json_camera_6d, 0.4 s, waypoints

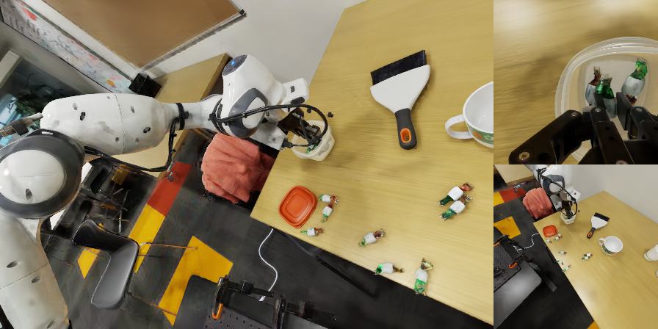R 202 -69 801, 67 45 59, -50 -32 81, 18. Camera 631, -67 -44 -59
{"arm": {"position": [0.202, -0.069, 0.801], "rotation": [-0.547, 0.837, -0.010, -0.499, -0.317, 0.806], "gripper": 0.018}}

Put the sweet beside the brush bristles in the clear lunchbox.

{"arm": {"position": [0.198, -0.071, 0.797], "rotation": [-0.548, 0.836, -0.009, -0.498, -0.318, 0.807], "gripper": 0.029}}
